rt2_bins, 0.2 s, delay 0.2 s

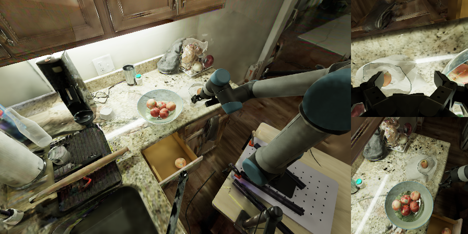R 478 -55 153, 39 -24 -89, 48 88 -2, 85. Camera 153 578 832, 41 -49 -77, -77 -64 0

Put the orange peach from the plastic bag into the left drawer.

0 142 91 117 122 115 122 0
